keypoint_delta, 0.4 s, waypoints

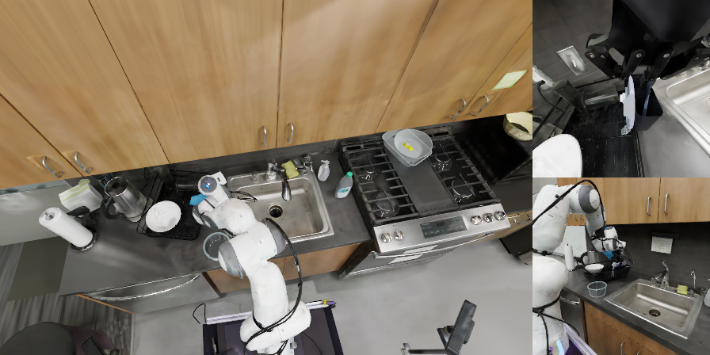R -315 1258 753, -23 86 46, 95 31 -10, 33. Camera 1576, 0 84 55, 100 0 0

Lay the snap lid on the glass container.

R493515513501499501492497503
